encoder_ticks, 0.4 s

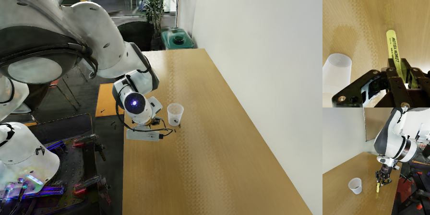R joints -37 37 46 -138 80 180 -145, 471 106 103, 22 43 -88, -90 44 0, 16. Camera 324 -467 798, 25 67 -70, 94 -35 1
1632,2467,2571,476,2959,4095,397,16

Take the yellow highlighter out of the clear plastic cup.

1628,2503,2575,497,2979,4111,364,0
